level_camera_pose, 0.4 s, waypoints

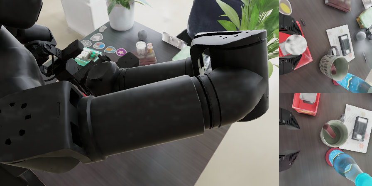R -69 638 388, 13 98 12, 67 0 -74, 53. L -175 674 544, 56 82 12, 19 1 -98, 49. Camera 790, 0 79 61, 100 0 0
R483659347513598512567500426053 L456668386556582512519501402049

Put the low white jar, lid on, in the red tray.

R483659347513598512567500426054 L456670385557582511519501402005
